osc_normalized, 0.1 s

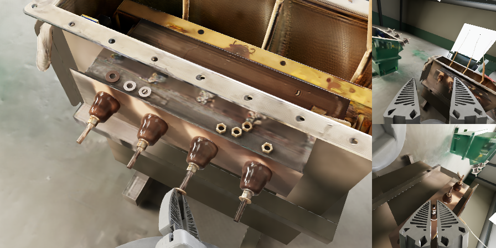R 451 -1 762, 84 20 -50, 26 66 71, 16. L 353 263 976, 93 0 -37, 13 -94 32, 119. Camera 246 -39 1433, 47 5 -88, 10 -100 0

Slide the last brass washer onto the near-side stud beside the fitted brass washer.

[0.018, -0.005, -0.002, 0.000, 0.000, 0.000, 0.81, 0.000, 0.000, 0.000, 0.000, 0.000, 0.000, -0.99]
